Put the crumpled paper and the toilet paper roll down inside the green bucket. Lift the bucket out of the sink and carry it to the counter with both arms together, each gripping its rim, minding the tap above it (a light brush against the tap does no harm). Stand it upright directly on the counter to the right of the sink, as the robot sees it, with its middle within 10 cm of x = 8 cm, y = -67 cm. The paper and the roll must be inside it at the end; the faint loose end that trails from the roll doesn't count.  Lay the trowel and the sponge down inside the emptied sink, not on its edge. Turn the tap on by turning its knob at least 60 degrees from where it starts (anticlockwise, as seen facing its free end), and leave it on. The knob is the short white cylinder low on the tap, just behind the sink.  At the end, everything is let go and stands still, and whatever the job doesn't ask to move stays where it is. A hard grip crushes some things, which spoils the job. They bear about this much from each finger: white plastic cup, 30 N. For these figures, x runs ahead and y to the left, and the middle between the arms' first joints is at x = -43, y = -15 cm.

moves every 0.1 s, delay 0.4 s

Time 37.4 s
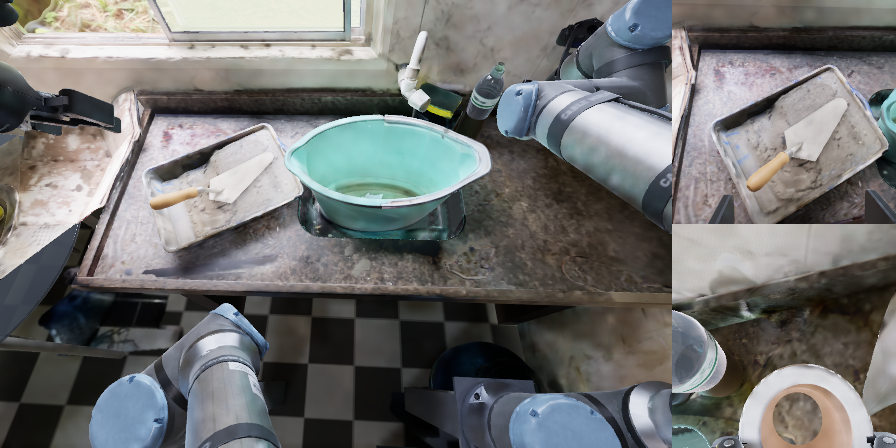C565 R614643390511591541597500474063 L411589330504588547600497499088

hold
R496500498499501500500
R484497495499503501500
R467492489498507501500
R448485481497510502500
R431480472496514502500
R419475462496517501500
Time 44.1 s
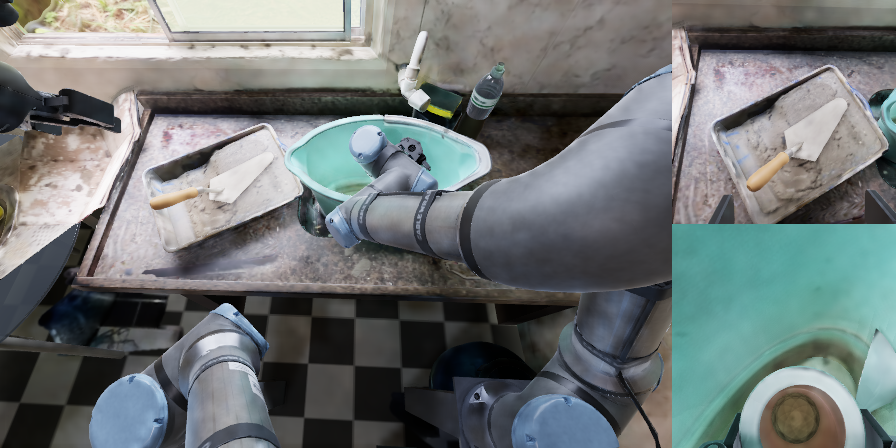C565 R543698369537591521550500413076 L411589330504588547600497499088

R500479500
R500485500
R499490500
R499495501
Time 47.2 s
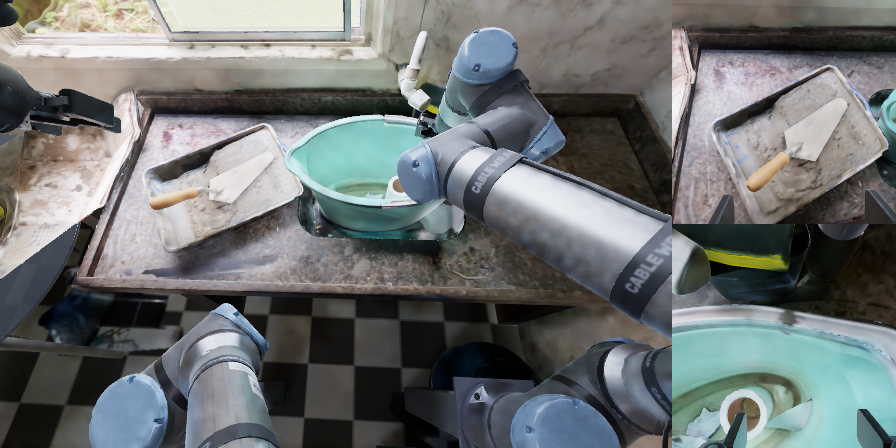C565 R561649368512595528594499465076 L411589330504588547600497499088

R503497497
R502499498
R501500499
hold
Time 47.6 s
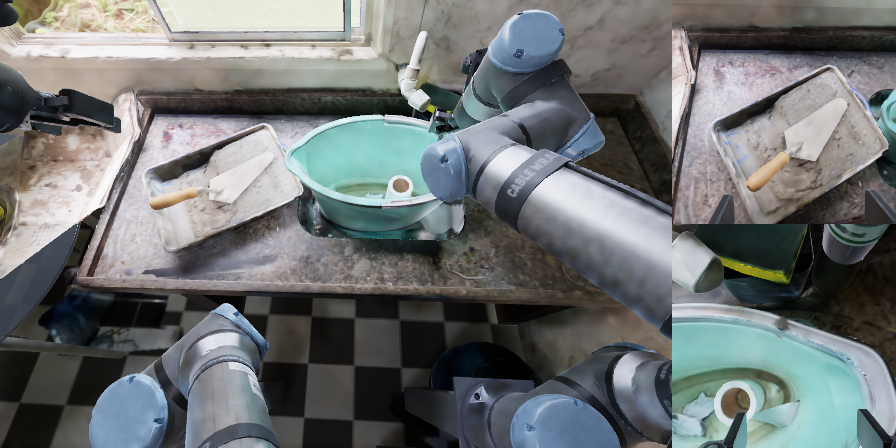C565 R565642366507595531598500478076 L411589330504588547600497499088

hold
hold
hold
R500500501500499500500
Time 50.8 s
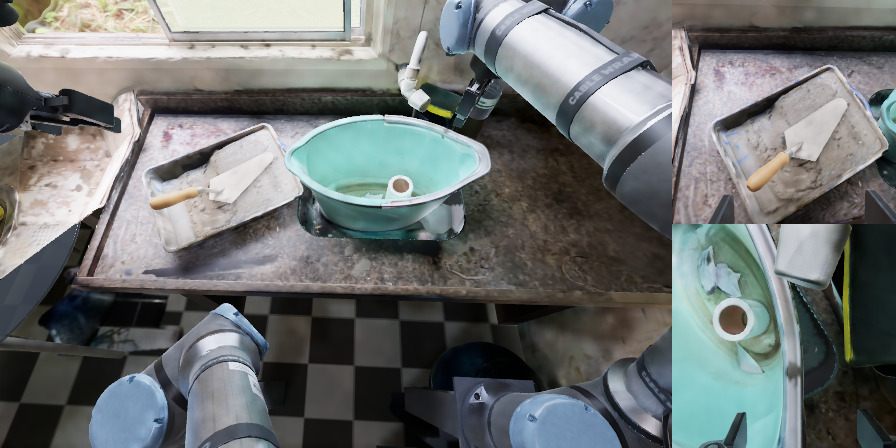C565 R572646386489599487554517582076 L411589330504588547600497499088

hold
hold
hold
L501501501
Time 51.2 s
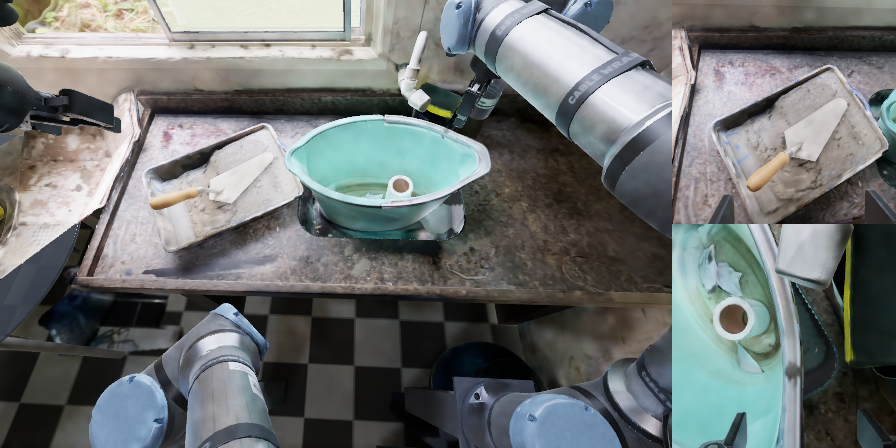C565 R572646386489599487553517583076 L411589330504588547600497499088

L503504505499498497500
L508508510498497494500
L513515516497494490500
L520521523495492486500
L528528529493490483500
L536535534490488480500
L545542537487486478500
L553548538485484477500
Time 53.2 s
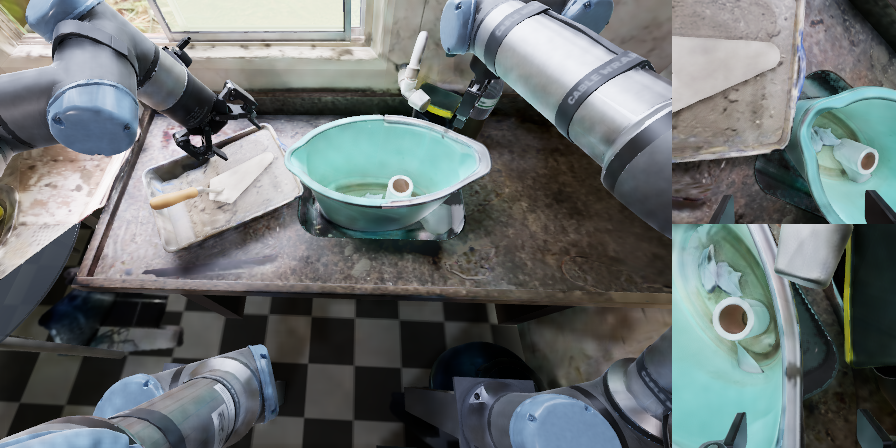C565 R572647386489599487553517583076 L456628353537592515575461553088

L536529491488493499500
L523519494492495499500
L514511496496497499500
L507506498
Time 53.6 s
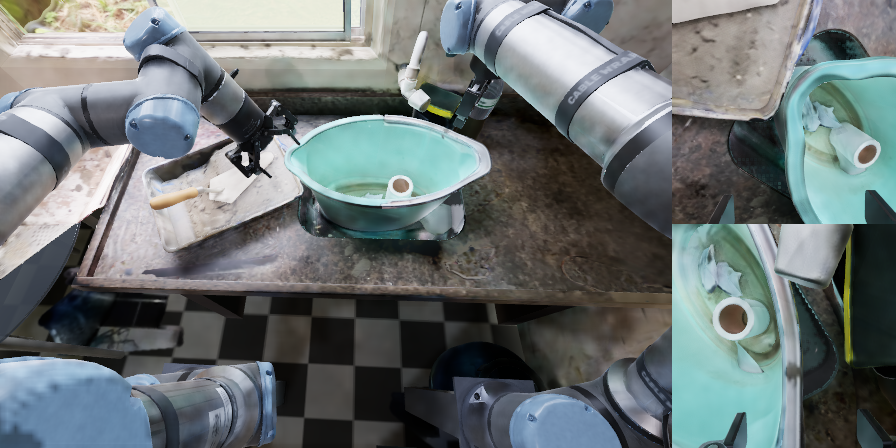C565 R572647386489599487553517583076 L473641352541591502566469568088

L504503499
L502502499
L501502499
hold
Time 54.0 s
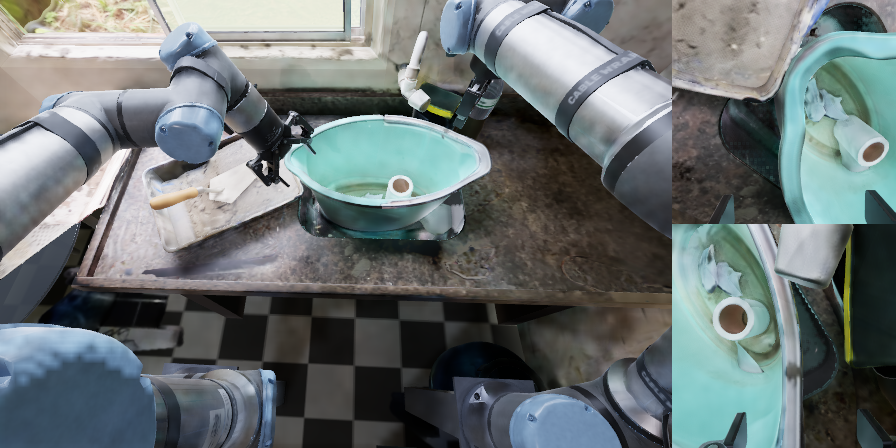C565 R572647386489599487553517583076 L480646350542591497562474574088

hold
hold
hold
hold
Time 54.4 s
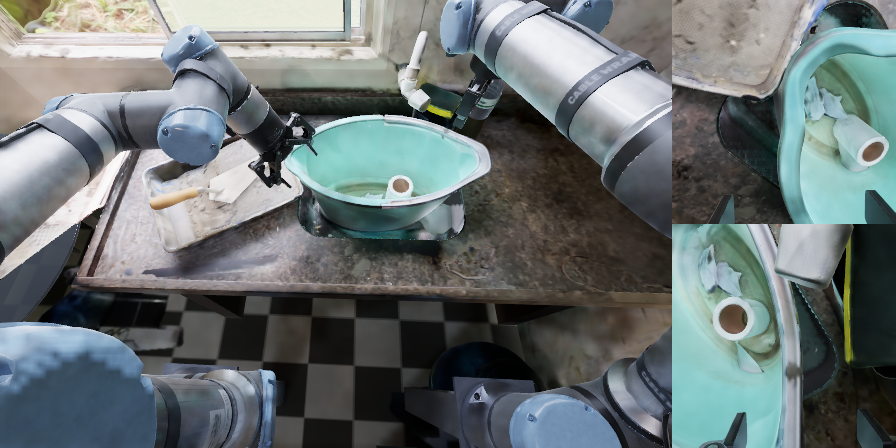C565 R572647386489599487553517583076 L481647350542591497562474574088

hold
R498505499500500500476 L502505500500500501464
R497510499500500500476 L504511499500500500464
R495515498500500500476 L506516499500500501464
R494519498 L507520498
R493522497499499500486 L508522498500500500480
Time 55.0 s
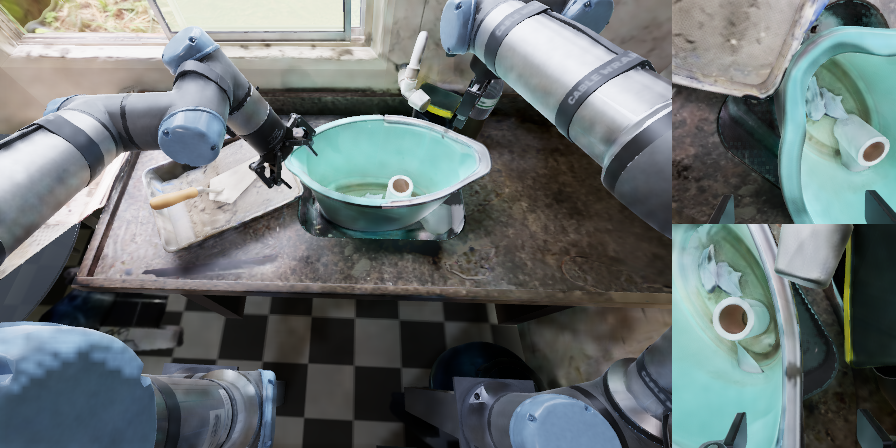C565 R572647386489599487553517583076 L481647350542591497562474574088

R493523497 L508522498
R494524497 L508521499
R495525497 L508520499
R496526497 L509519499
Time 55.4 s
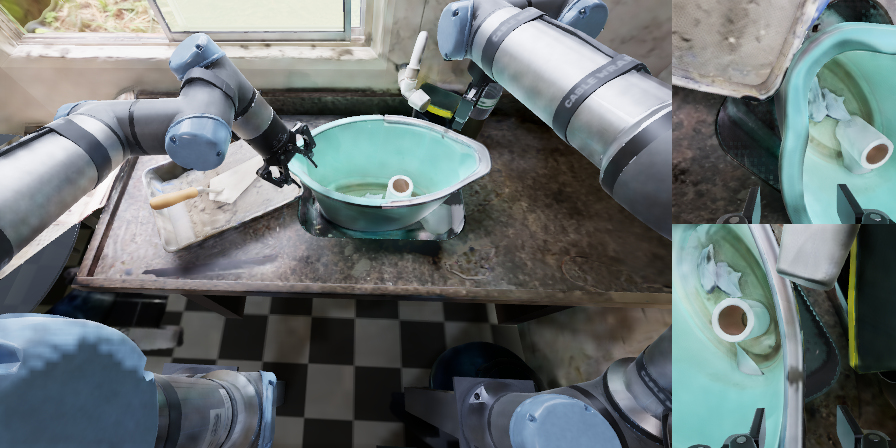C565 R571649386489599487553517583052 L482651350542591497562474574054

R496526497 L509519499
R497525497 L508518499
R497522497 L507515499
R498519497 L506513499
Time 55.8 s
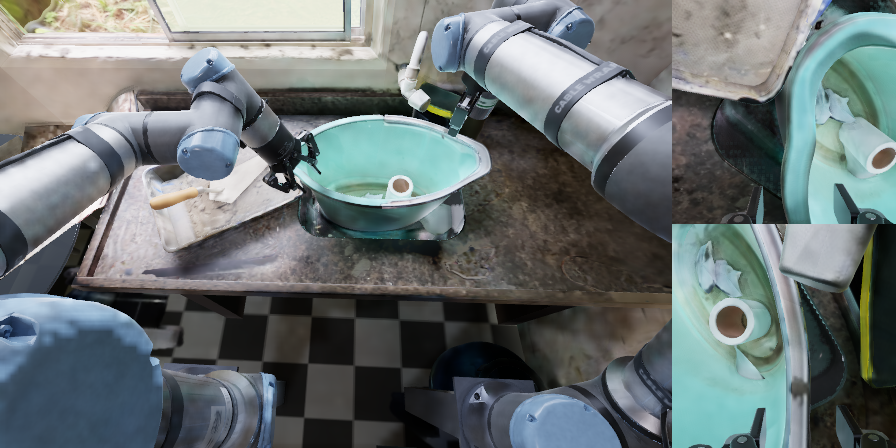C565 R570654385489598486552517583052 L484656350542591497562474574052

R498514498 L504509500
R499509499 L503506500
R499506499500500500460 L502503500500500500460
R499504500500500500460 L501502500500500500460
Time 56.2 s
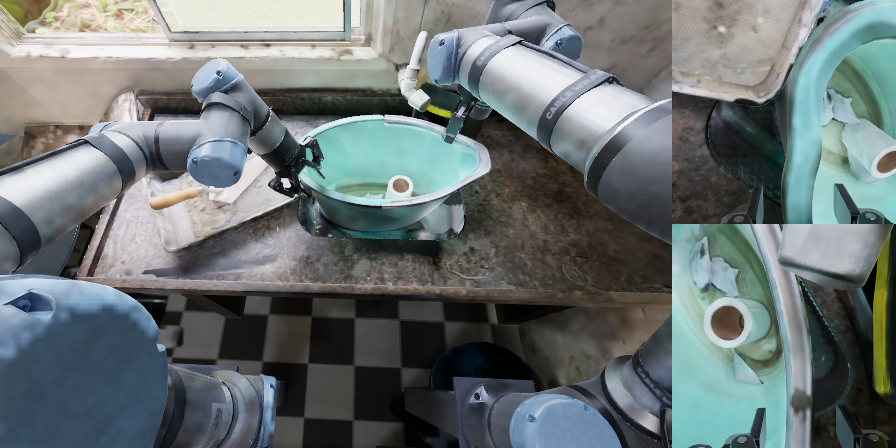C565 R569659385489598486552517583052 L486660349542591497562474574052

R499503500500500500460 L501501500500500500460
R499503500
R499502500500500500460 L500500500500500500464
R500502500500500500473 L500500500500500500478
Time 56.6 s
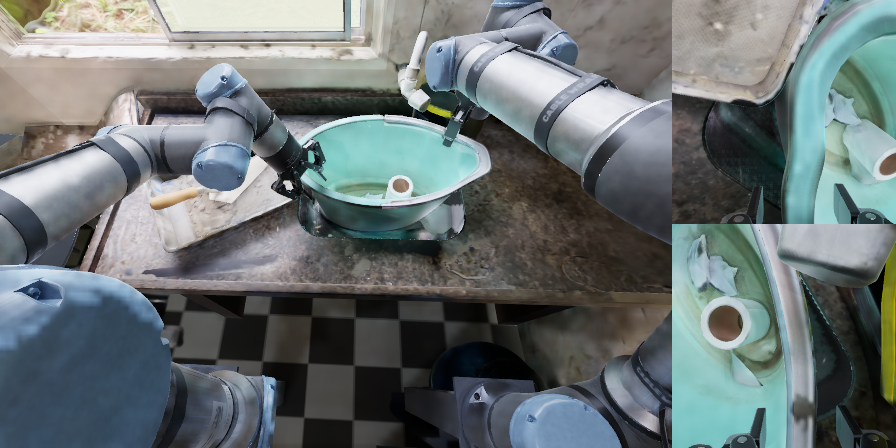C565 R569662384489598486552517583052 L486662349542591497562474574052

R500502500500500500478 L500500500500500500478
R500501500500500500478 L500500500500500500478
R500501500500500500478
hold
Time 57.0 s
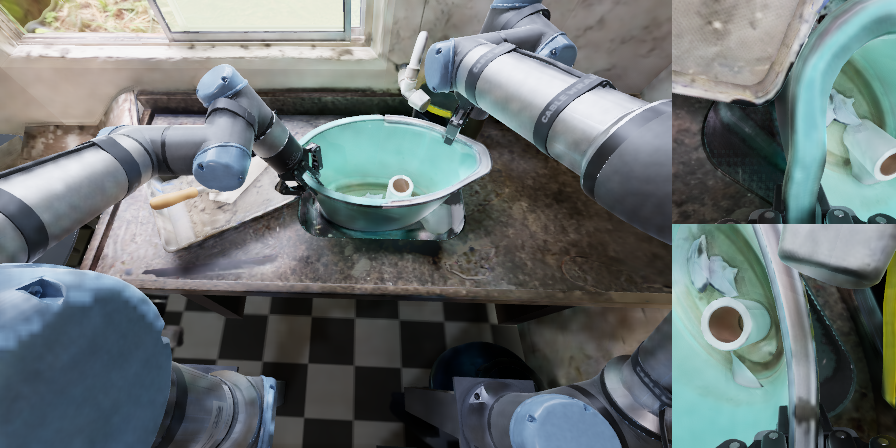C565 R569662384489598486552517583021 L487662349542591497562474574022

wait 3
R500498499 L500497500
R500495498 L499494499
R500491496 L500489497
R500486494 L500485495
R501482492 L500482493
R501478490 L500479492
R501477489 L500478490
R501476487 L500477489
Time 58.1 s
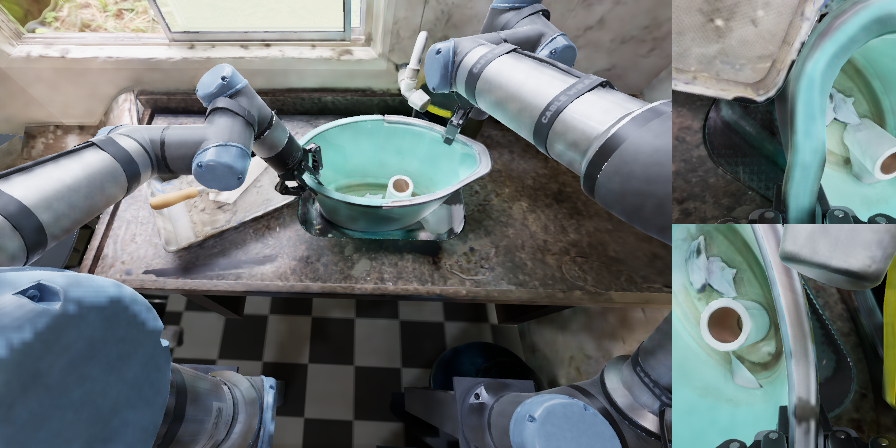C565 R569662384489598486552517583021 L487661349542591497562474574022

R501476487 L500477489
R501476487 L501477488
R501480489 L501481491
R501485492 L500486494
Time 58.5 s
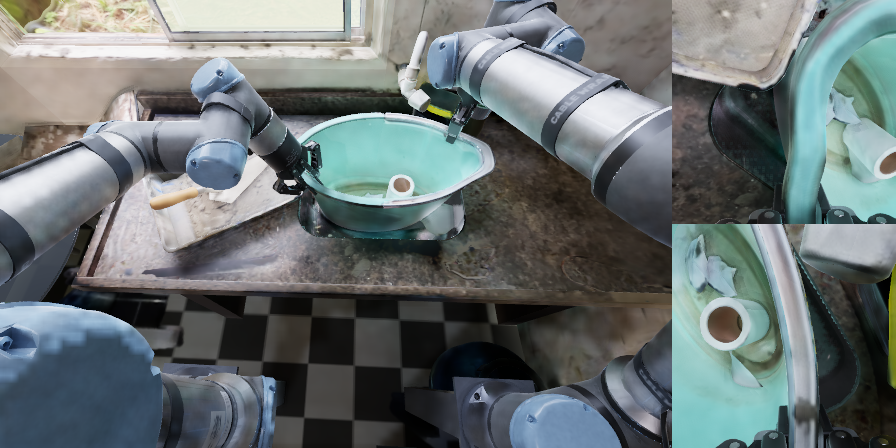C565 R569658382489598486552517583021 L487657347542591497562474574022

R501490495 L500491497
R501494497 L500495499
R501496498 L500497500
R501497499 L500497500
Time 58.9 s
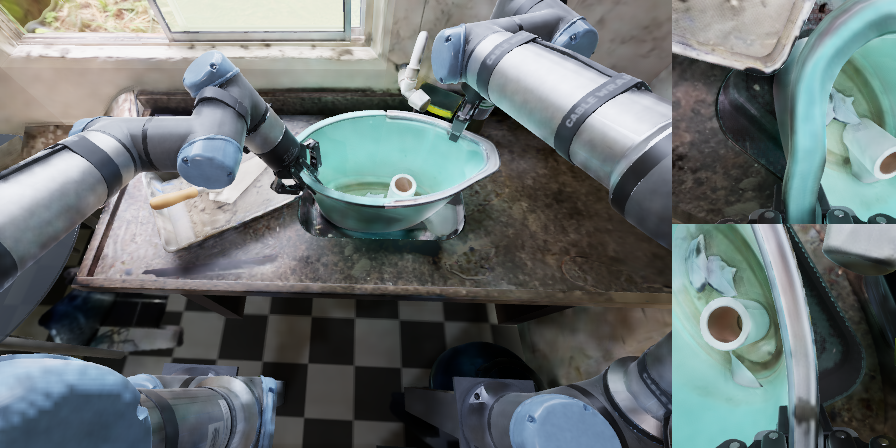C565 R569653379489598486552517583021 L487652344542591497562474574022

R501498500 L500498501
hold
hold
hold
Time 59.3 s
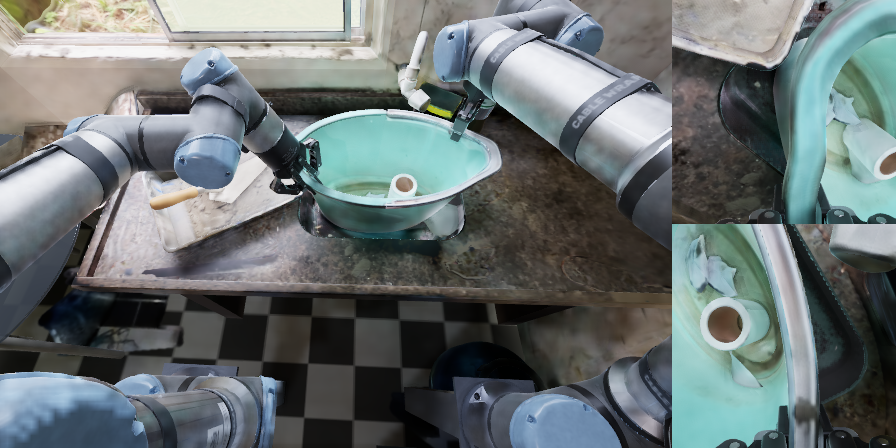C565 R569651378489598486552517583021 L487651343542591497562474574022

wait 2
R502495499 L502495498
R504490498 L504490497
R506485496 L506485495
R507480495 L508481495
R508478495 L509479494
R509477495 L509478494
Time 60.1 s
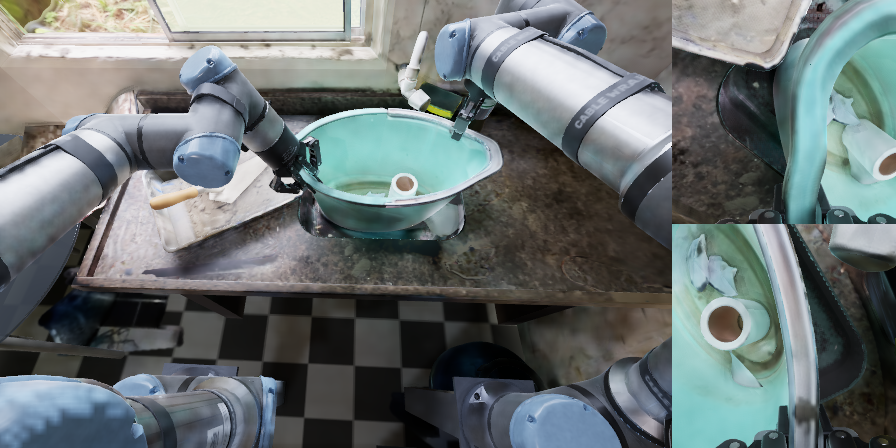C565 R569651378489598486552517584021 L487650343542591497562474574022

R509476495 L509477494
R509476495 L509477494
R507482496 L507483495
R507482496 L508483495
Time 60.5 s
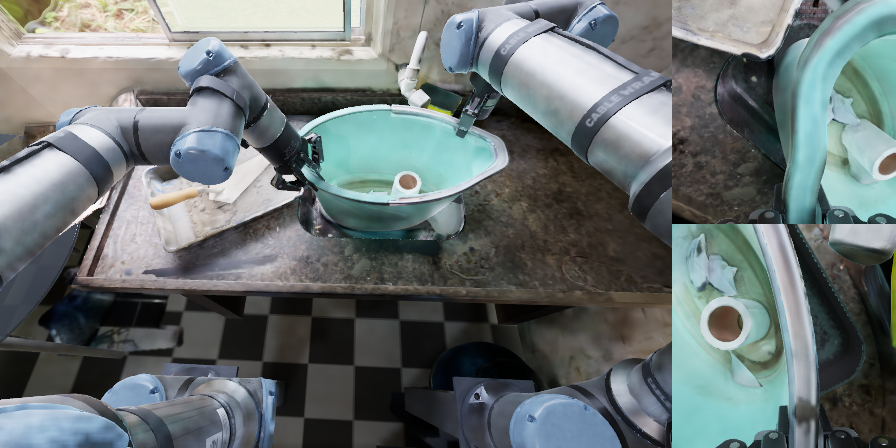C565 R571647377489598486552517583021 L489646342542591497562474574022

R508482496 L509483495
R510481495 L510482494
R511479495 L511480494
R511478495 L511480494
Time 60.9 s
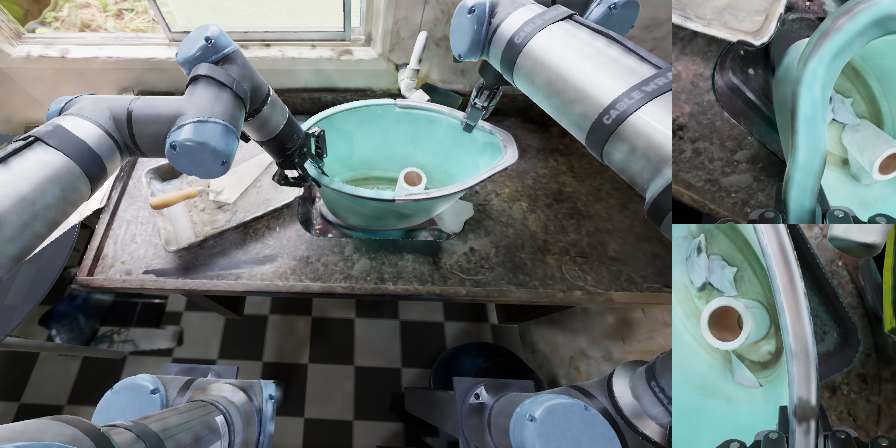C565 R573641376489598486552518583021 L491641341542591497562474574022

R510480495 L510481494
R512482495 L512483495
R514483495 L515484495
R517484496 L517485495
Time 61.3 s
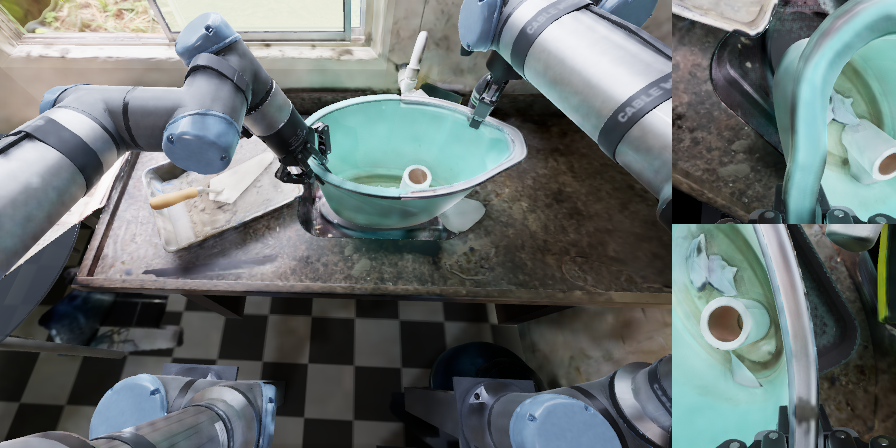C565 R575637375489598486552518583021 L493636340542591497562474574022

R518484496 L518485495
R518485496 L518486496
R519487496 L519488496
R521489496 L520490497
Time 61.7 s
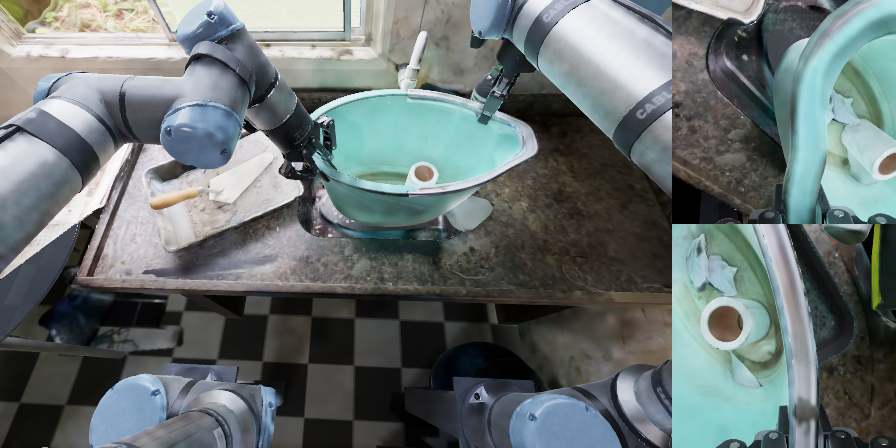C565 R577633374489598486552518583021 L495632339542591497562474574022

R522491496500501500490 L522492498499501500490
R523492496 L522494498
R524492496 L523494499
R524493496 L523495499500502500490
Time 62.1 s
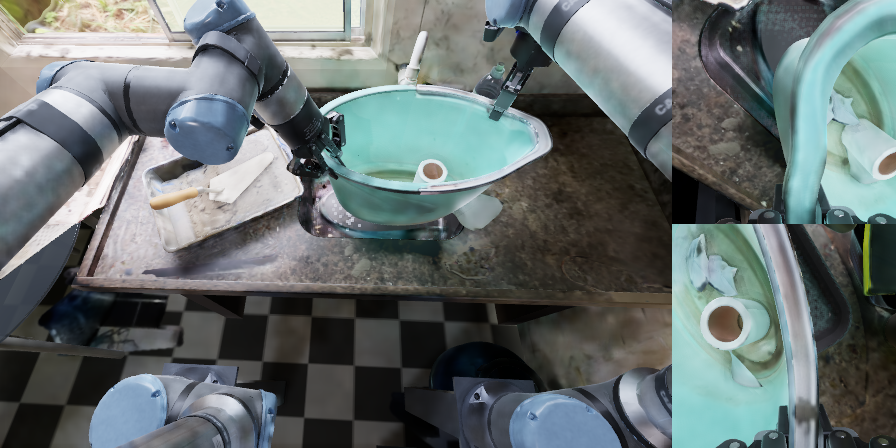C565 R582629373489598486552517583021 L500628338542591497562474574022

R523493496500501499490 L522495499
R523494497 L522497499
R523496497 L522498499
R524497497 L523499499
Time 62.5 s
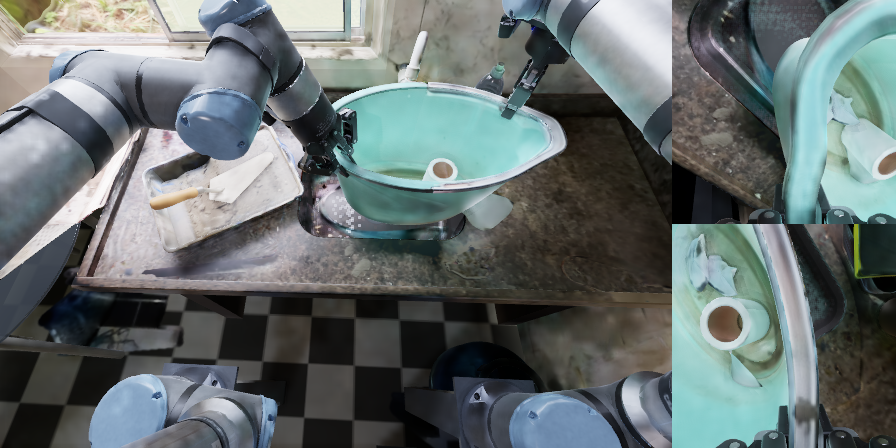C565 R588628372489598486553518583021 L505626338542591497562474574022

R524498498500501500490 L523500499
R524499498 L524500500
R524499498 L524501500499501501490
R525500498 L524501500
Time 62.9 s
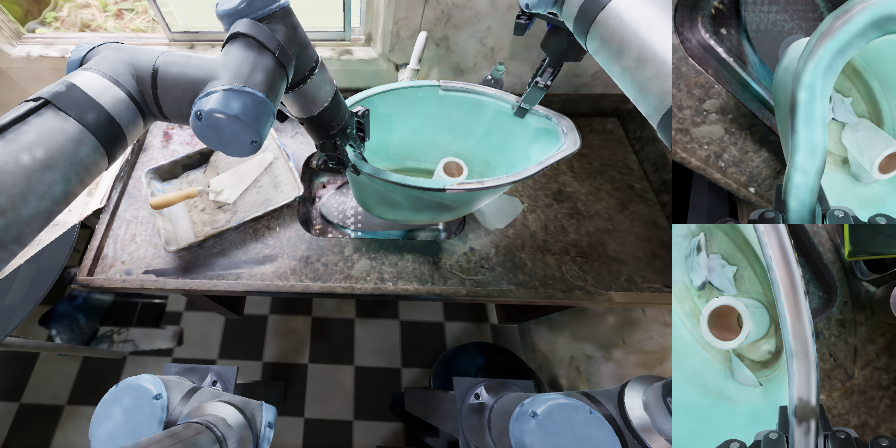C565 R593626371489598486553517583021 L511625338542591497563474573022

R523500498500501500490 L522501500
R523500498 L522501500
R523501498 L522501500
R524501498 L523502500500501500490
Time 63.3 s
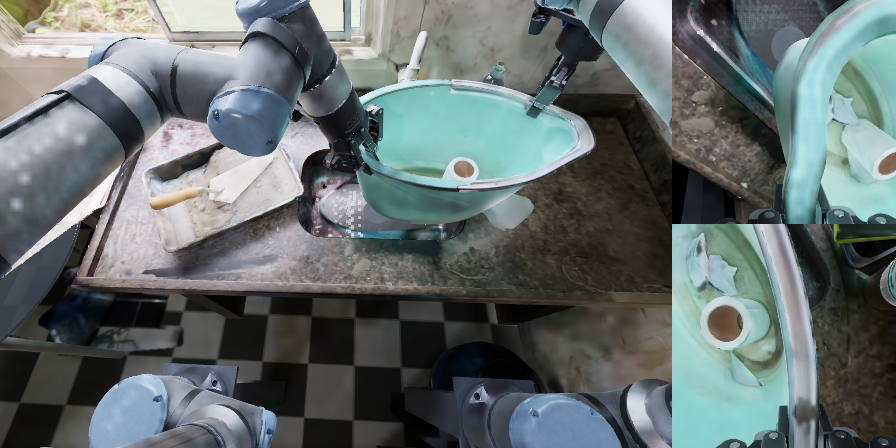C565 R599626371489598486554517582021 L516625338542591496563474573022

R524501498500501500490 L524502500
R525501498 L524502500
R525501498 L524501500
R525501498 L524501500
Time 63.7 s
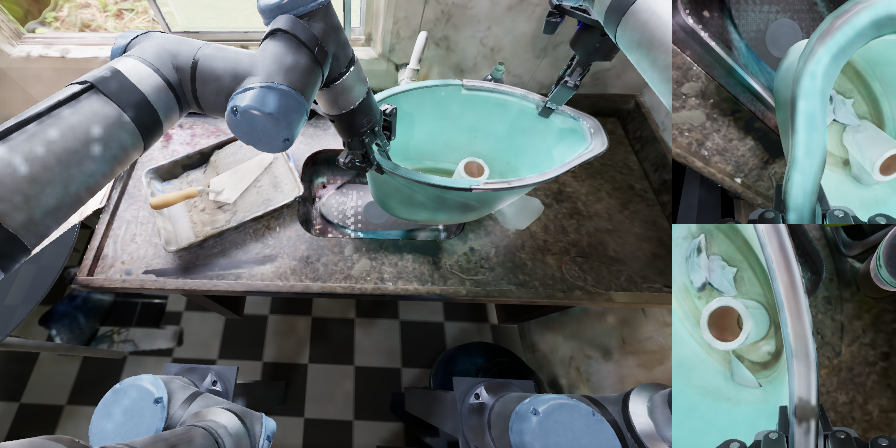C565 R605625370489598487554517582021 L522625338542591496564474573022

R523501498500501500490 L523501500500501500490
R523501498 L523501500
R523501498 L523501500
R524501498500501500490 L523501500
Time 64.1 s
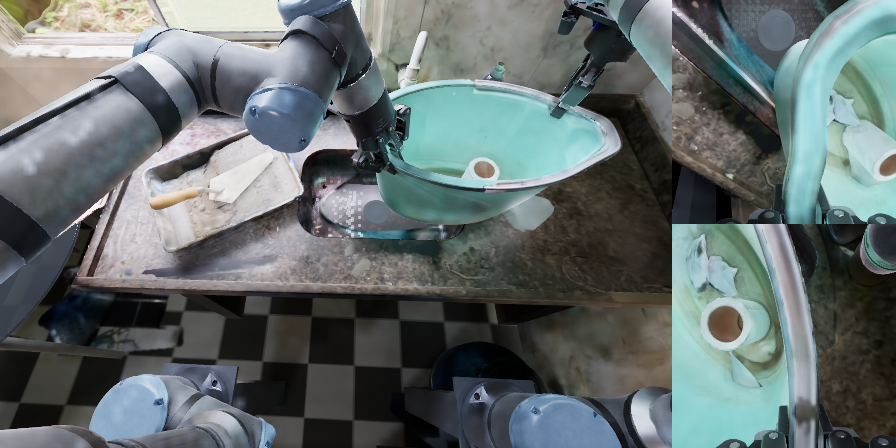C565 R611625370489598487555517582021 L527625338542591496564474572022

R524501498 L524501500500501500490
R524501498 L524501500
R525501498499501500490 L524501500
R525501498 L524501500500502500490
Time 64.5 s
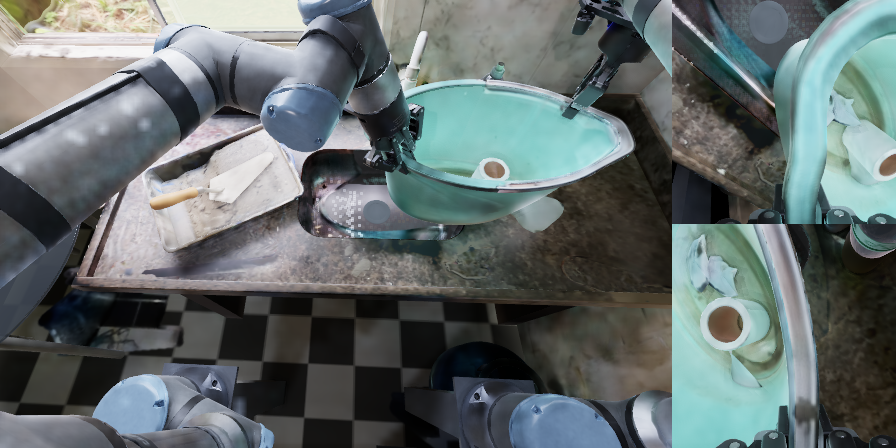C565 R616625369489599487555517582021 L533625338542591495565474572022

R523501498 L522501500
R523501498500501500490 L522501500
R523501498 L523501500
R524501498 L523501500
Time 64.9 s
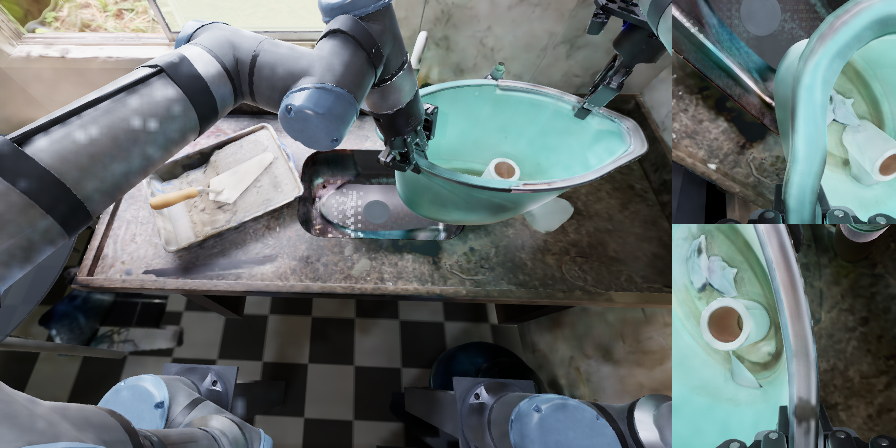C565 R622625369488598487556517581021 L538625338542591495565474571022

R524501498500501499490 L524501500
R525501498 L524501500
R525501498 L524501500
R525501498499501500490 L524501500500501500490
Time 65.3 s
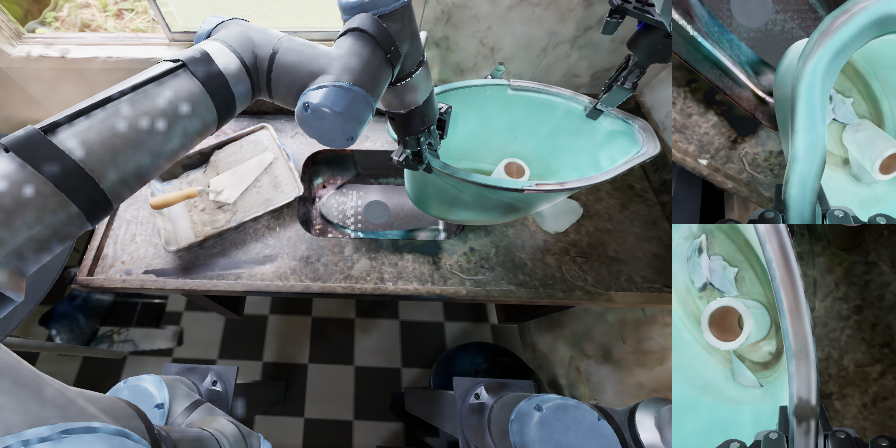C565 R628625369488598487556517581021 L544625338542591495566474571022

R523501498 L523501500
R523501499 L523501501
R523501499500501500490 L523501501
R524501499 L523501501499501500490
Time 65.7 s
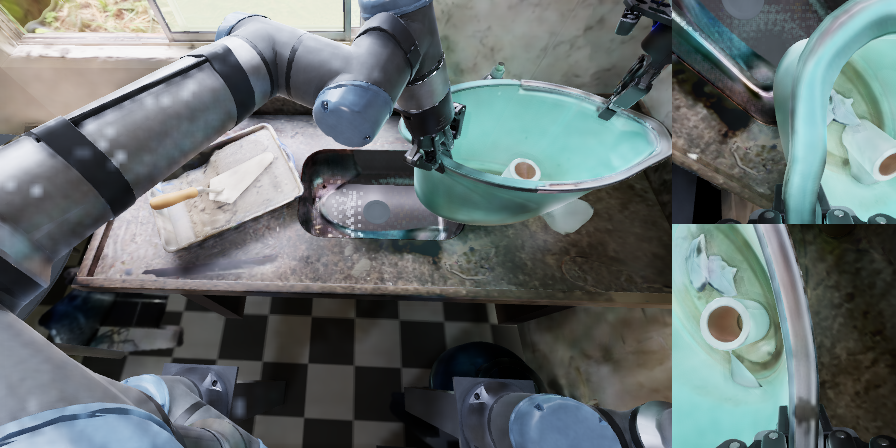C565 R634625368489599487557517580021 L550625338542591495566474570022

R524501499 L524502501
R525501499 L524502501
R525501499500501500490 L524502501500501501490
R525501499 L524502501
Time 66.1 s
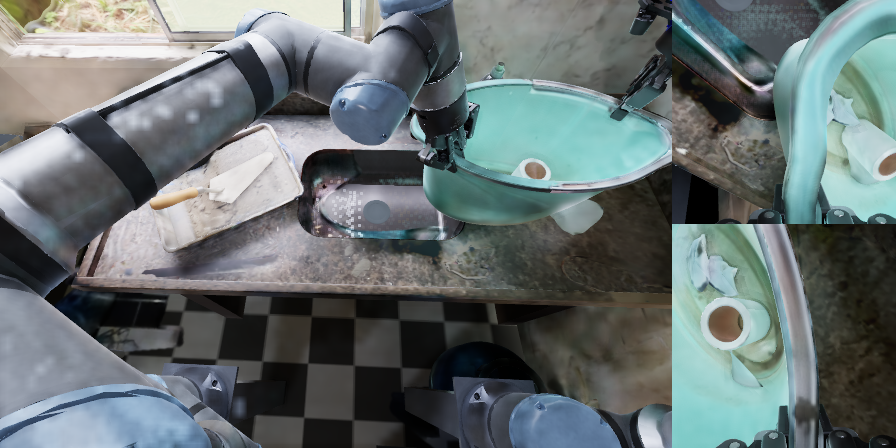C565 R639625368488598487557517580021 L555625339542591495566474570022

R523501499 L522502501
R523501499499502500490 L522502502500502500490
R523501499 L522502503
R523501499499502500490 L522502504499503500490
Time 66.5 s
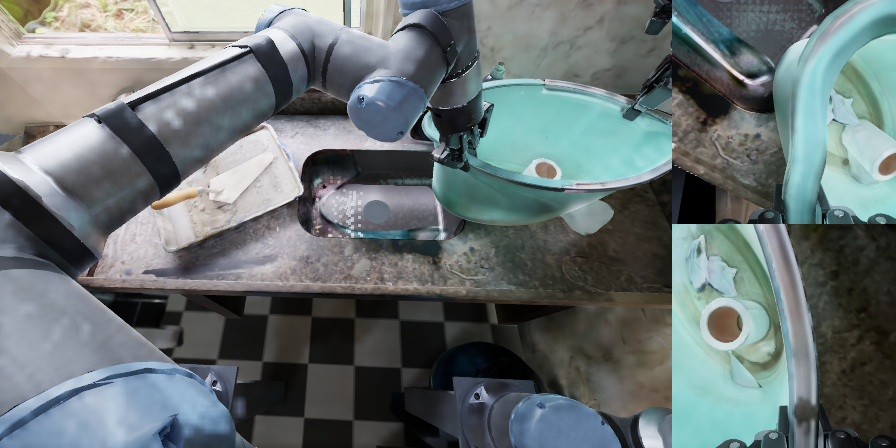C565 R645625368488599488558517580021 L561625339542591494567474570022

R524501499500503500490 L522502504
R524502499 L523502504
R524501499 L523502505500503500490
R525501499500503500490 L523502505
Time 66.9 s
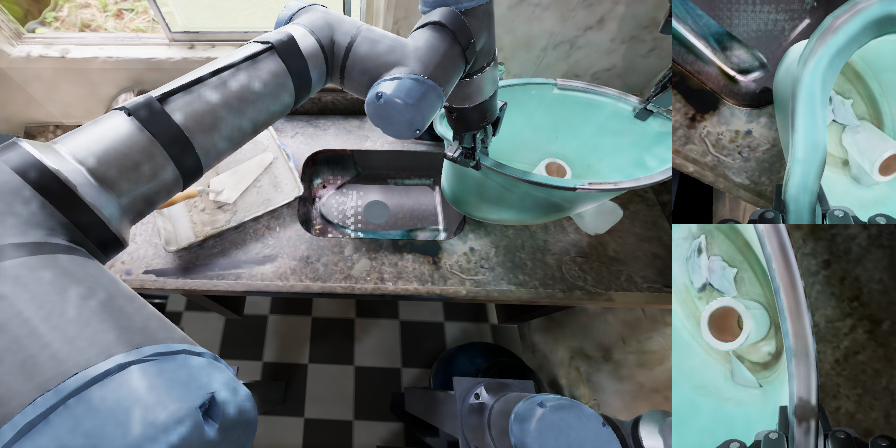C565 R651625367488598487559517579021 L566625340542591494568474569022

R519501499 L518502504
R519502499 L518502504500502500490
R519502499499502500490 L518502505500503501490
R521502499500502500490 L519502506
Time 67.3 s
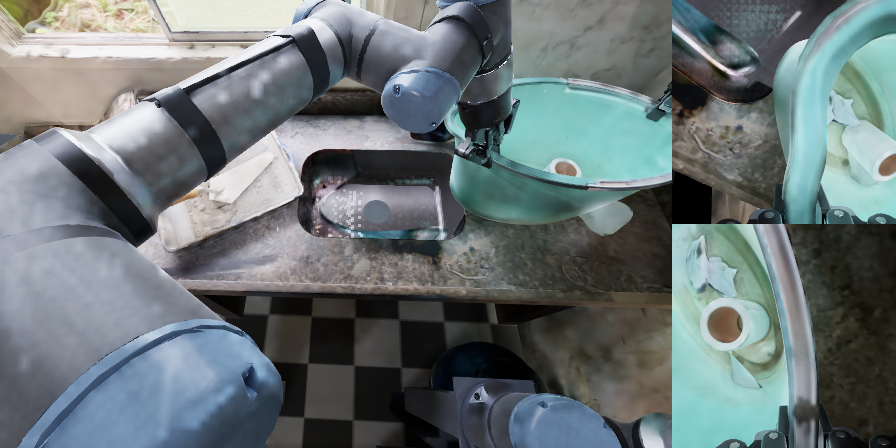C565 R657625367488598488560517578021 L571625341542591493569474568022

R523502500500503500490 L521502507499503501490
R524502500 L522502507499503500490
R524501500500503500490 L522502507499503500490
R523501500 L521503507500503500490
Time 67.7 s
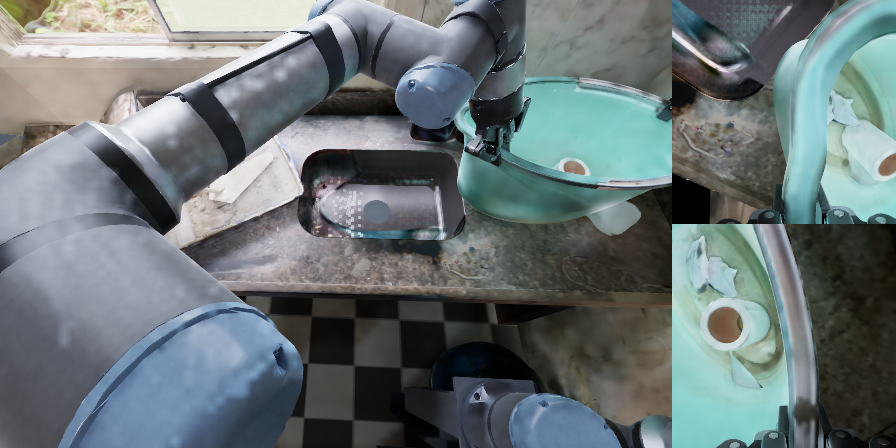C565 R662625367487598488562517577021 L576625342541591492570474566022

R523501500499503500490 L522503507500503500490
R523502500499503500490 L522503508500503500490
R524502500499503500490 L522503508500504500490
R524502500500503500490 L523503508500504500490
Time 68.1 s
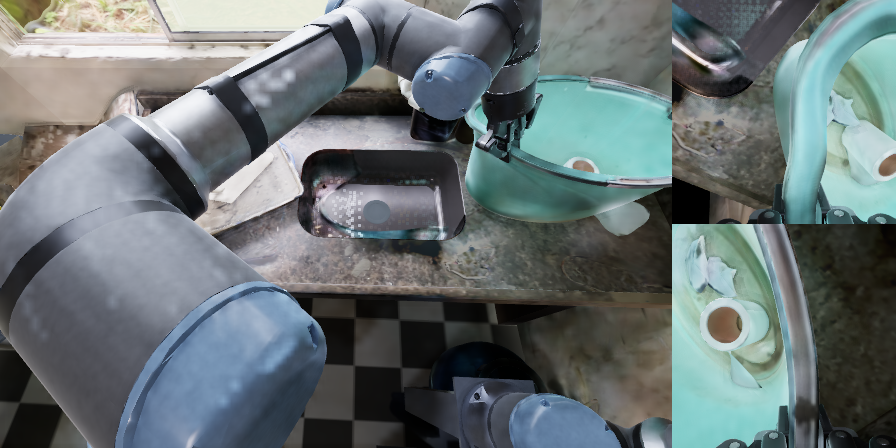C565 R667625367487599488564517575021 L581625344541591491571474565022

R525502500500503500490 L523503508500504500490
R525502500500503500490 L523503508500504500490
R520502500 L519502506
R520504500 L519504506
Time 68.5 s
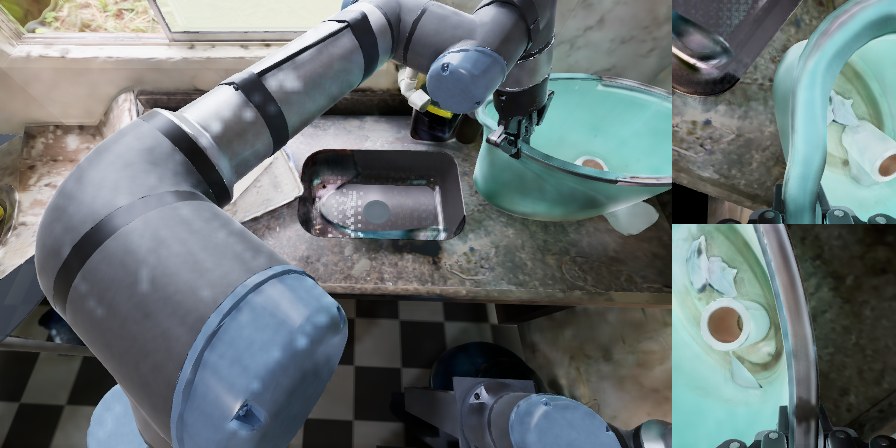C565 R672625367487598488565517574021 L586625346541591490573474564022

R520506500500502500490 L519506505
R517506501 L516506504
R517509501 L516509503
R516511502 L516512503
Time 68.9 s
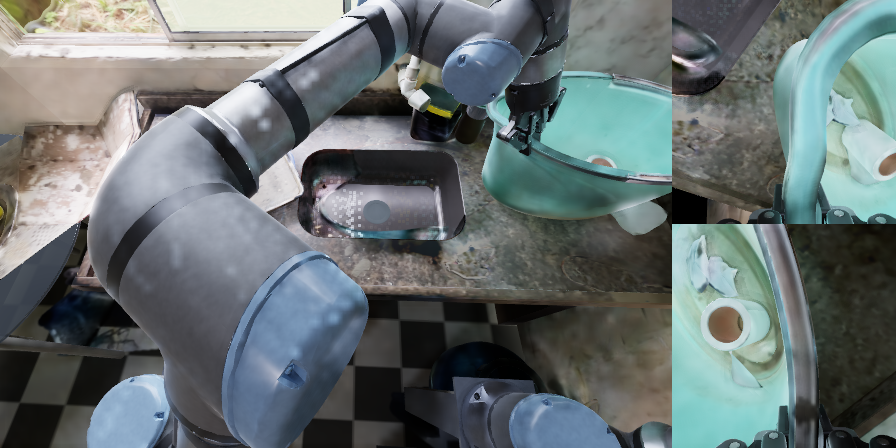C565 R679626367487598489567517572021 L591625348541591489575474561022

R513511502 L513511502
R510512502 L510513502
R507513502 L507514501
R504510501 L504511500
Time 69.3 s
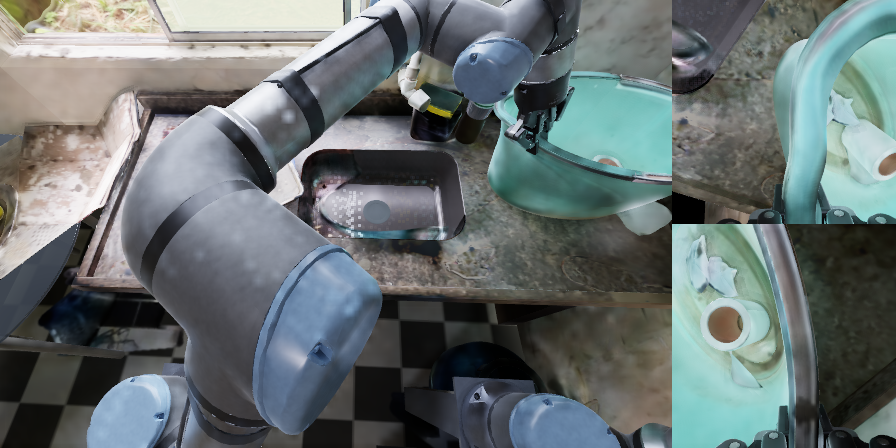C565 R683627367486598489568517571021 L596626349541591489575473560022

R502508501 L502509500
R501506500499500500540 L501507499499501501530
R500505500499500500540 L500505499499501501530
R500504500499500500540 L500504499499501501530
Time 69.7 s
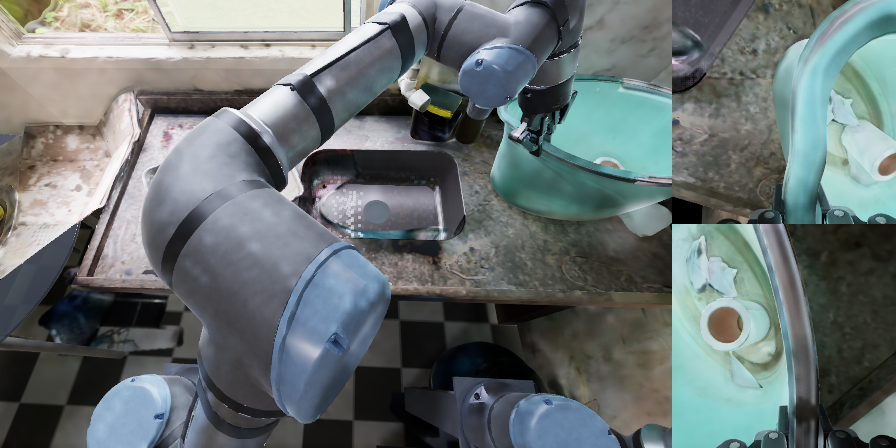C565 R686629367486598489568517571021 L598629350541591489575473560022

R500502500500500500540 L500503499500501501530
R499501500500500500540 L500502500500500500521
R499501500500500500540 L500501500500500500505
R499500500500500500532
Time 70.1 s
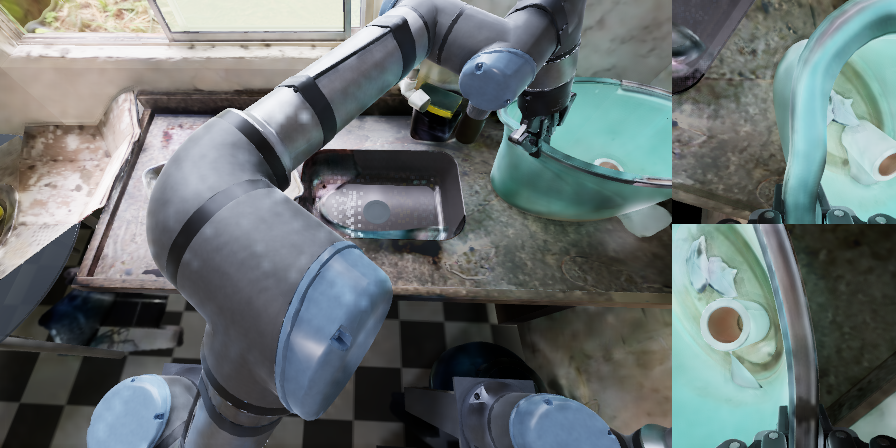C565 R686631367486598489568517571024 L599630350541591489575474560027

R499500500500500500526
R500499500500500500522
R500499500500500500510
hold
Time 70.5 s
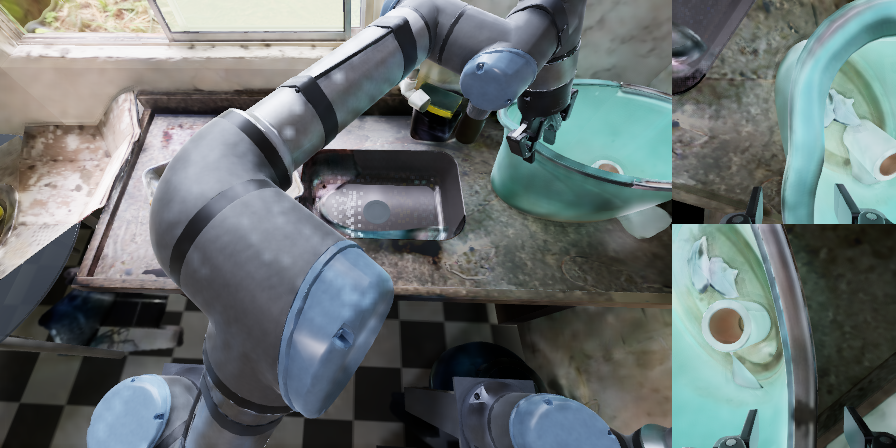C565 R686631367486598489568518571064 L599630350540591488576474560052

hold
hold
hold
hold
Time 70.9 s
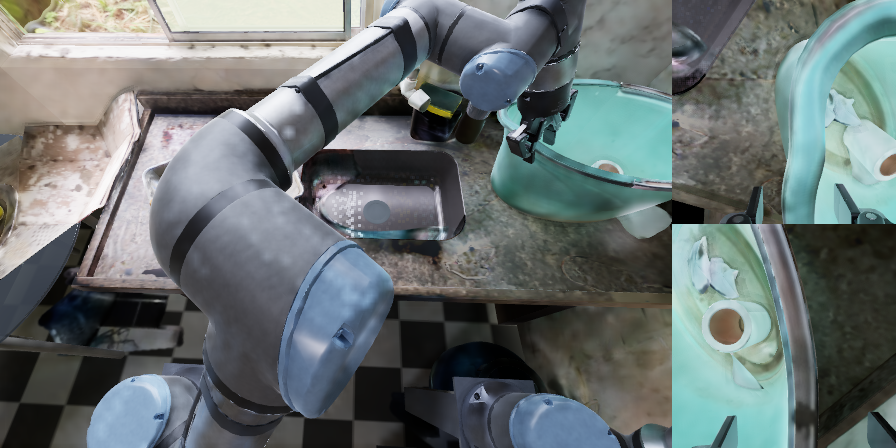C565 R686631367486598489568518571087 L599631350540591488576474560052

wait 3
R501494501 L497494501
R502488502 L495488501
R503483502 L493483502
R503480502 L492479503
R503479502 L491478503
R503478502 L491477503
R504478503 L490477503
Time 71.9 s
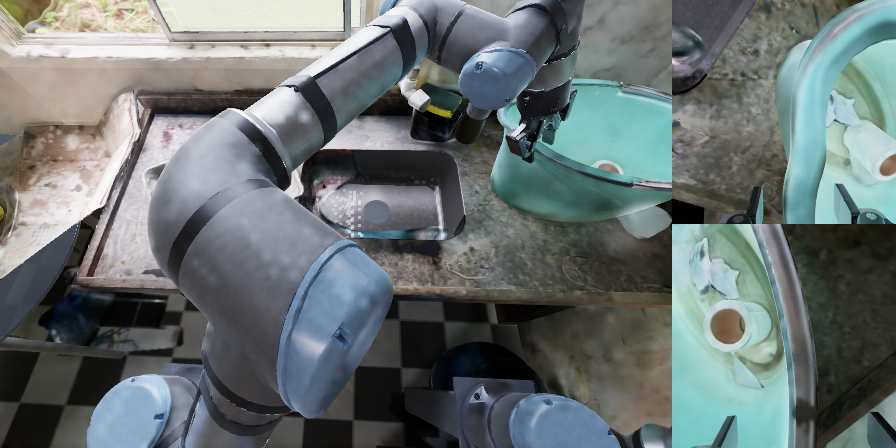C565 R686629368487598489568517571087 L598630350540591488576475560052

R504478503 L490476503
R503483502 L492482502
R502489501 L495487501
R501495501 L497492501
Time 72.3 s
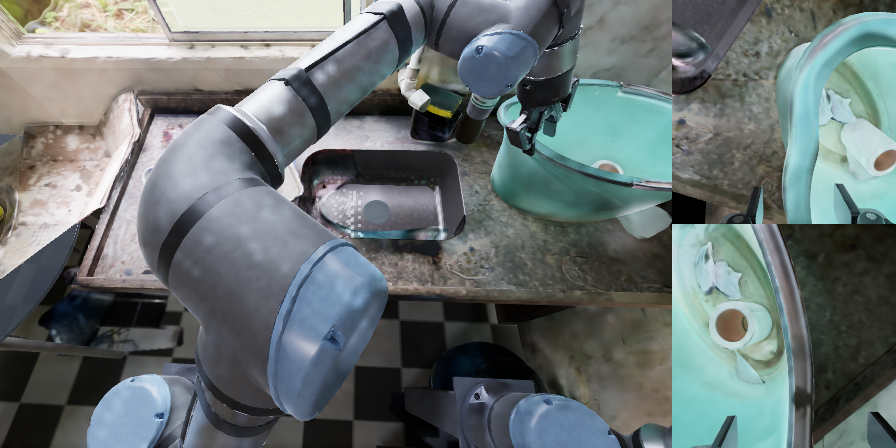C565 R687624368486598489568517571087 L596625351540591488576474560052

L499496500
L500497500
hold
hold
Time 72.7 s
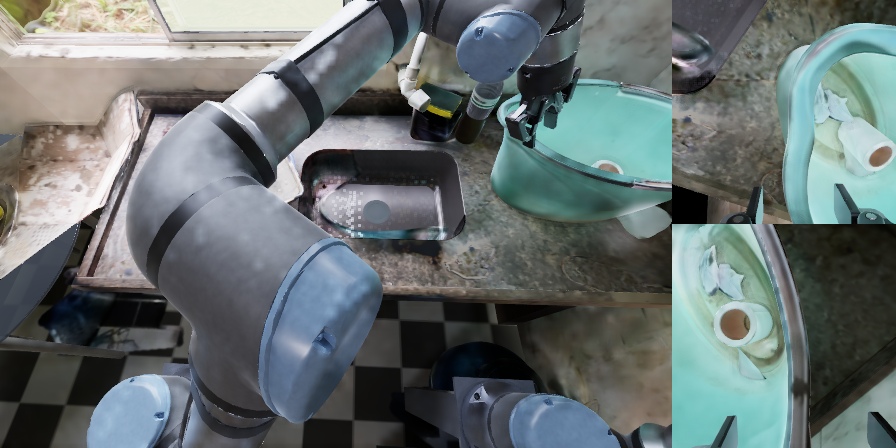C565 R687619369486598489568517571087 L594621351540591488576474560052

hold
hold
hold
hold
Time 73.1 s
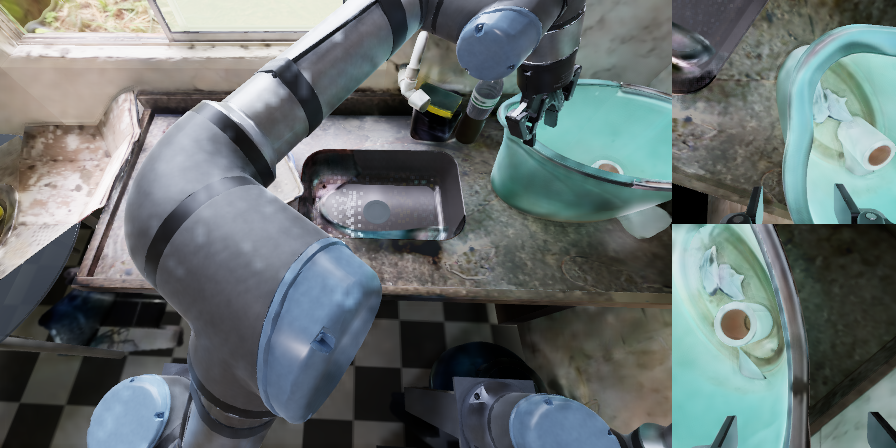C565 R688619369486598489568518571087 L594620351540591488576474560052

hold
L491501499500498502500
L468501496501494509500
L433501490503488518500
L393500483505481527500
L358499474508476534500
L380499477507480528500
L367497471509478531500
